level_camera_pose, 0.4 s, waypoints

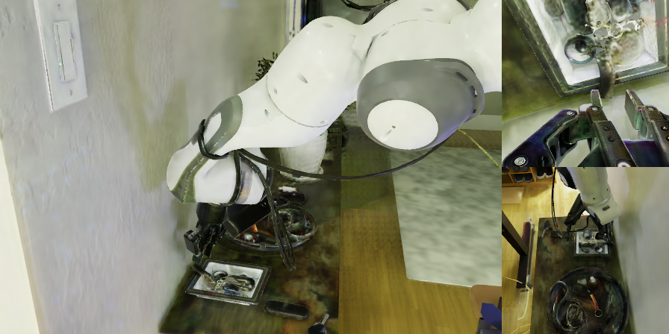R -107 547 894, -25 95 17, -56 0 -83, 29. Camera 622, 0 36 93, 100 0 0
R473637473475595517444500417029

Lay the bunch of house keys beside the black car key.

R471646475475595517444500417029
